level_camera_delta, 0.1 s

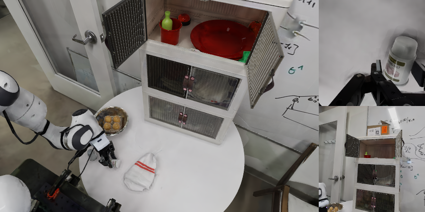R -241 1067 438, 31 90 -32, 13 29 95, 49. Camera 1100, 0 80 60, 100 0 0

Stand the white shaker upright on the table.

R502506513502500499459
